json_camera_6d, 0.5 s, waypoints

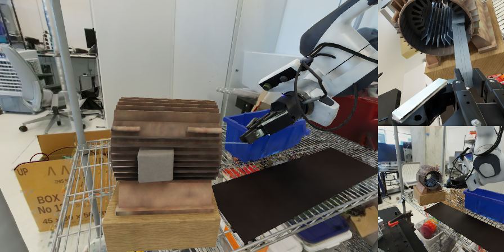R 143 29 446, -82 52 -23, -22 8 97, 22. Camera 365, 7 -91 -42
{"arm": {"position": [0.143, 0.029, 0.446], "rotation": [-0.529, -0.847, -0.046, -0.220, 0.085, 0.972], "gripper": 0.022}}

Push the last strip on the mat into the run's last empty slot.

{"arm": {"position": [0.135, 0.029, 0.444], "rotation": [-0.531, -0.847, -0.043, -0.216, 0.086, 0.973], "gripper": 0.000}}
